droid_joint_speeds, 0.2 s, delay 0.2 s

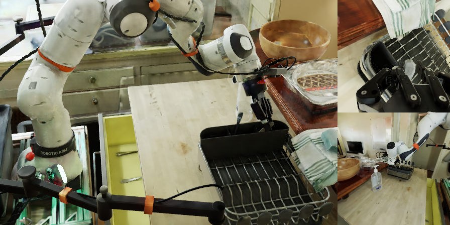R joints -10 33 19 -102 -67 120 -96, 684 -65 177, 20 -66 -73, -63 -65 41, 30. Camera 139 -1070 1007, 17 80 -58, 98 -20 0

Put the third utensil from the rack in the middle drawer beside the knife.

[0.00, 0.00, 0.00, 0.00, 0.00, 0.00, 0.00, 0.61]
